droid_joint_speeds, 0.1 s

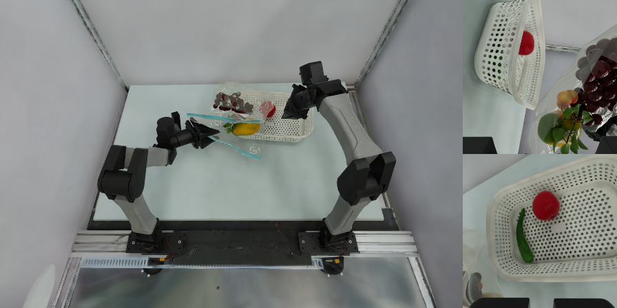R joints 14 100 101 -57 -8 36, 392 -160 229, 51 27 -82, -22 -87 -43, 0. L joints -9 102 44 42 50 -83, 365 86 155, 48 -86 -18, 17 -11 98, 29. Camera -177 1 955, 50 3 -87, 0 -100 -3

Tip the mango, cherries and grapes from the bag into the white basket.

[-0.01, 0.00, 0.00, -0.01, 0.00, -0.02, 1.00, 0.00, 0.00, 0.00, 0.01, 0.00, 0.00, 1.00]
